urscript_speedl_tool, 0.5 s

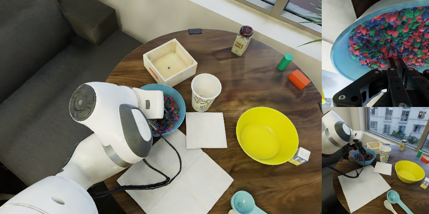R 15 686 350, 45 81 38, -63 -1 77, 9. Camera 742, 1 89 46, 100 -1 0

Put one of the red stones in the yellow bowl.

speedl(in_tool([-0.002, 0.000, -0.001, 0.01, 0.00, 0.01]), a=5)
rq_move(254)
